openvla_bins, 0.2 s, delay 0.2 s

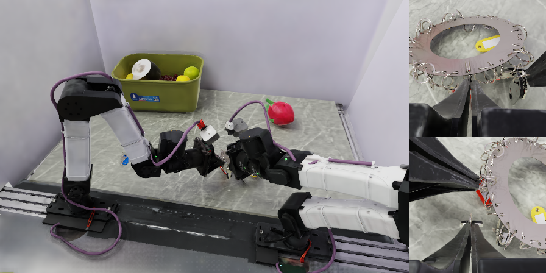R 81 89 853, -44 -10 89, 85 -38 37, 1. L 51 79 898, 87 -14 47, 46 56 -69, 2. Camera 705, 0 -78 -62

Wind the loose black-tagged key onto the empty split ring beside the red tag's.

128 128 128 128 127 128 0 128 129 128 128 128 128 2
